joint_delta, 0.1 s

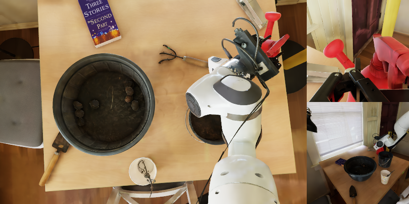R joints -23 47 -15 -89 -98 142 -45, 603 -560 169, 14 -92 -36, -99 -15 0, 57. Camera 549 -159 947, 9 0 -100, -46 -89 -4

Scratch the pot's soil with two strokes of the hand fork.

R501499501498501498500499
